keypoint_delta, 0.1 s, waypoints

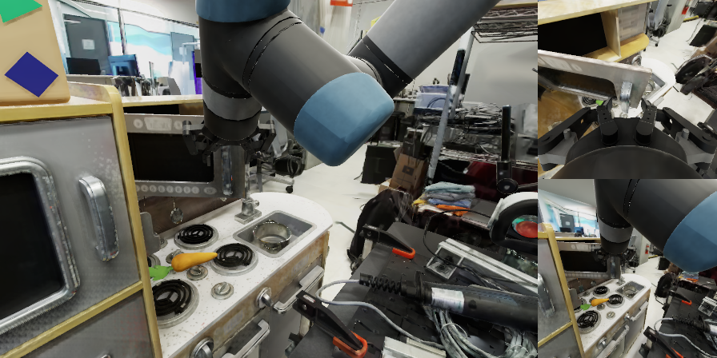R -67 131 455, -16 71 69, 97 0 23, 58. Camera 473, 1 35 94, 100 -3 0

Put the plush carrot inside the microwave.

R502499489493500498501500502
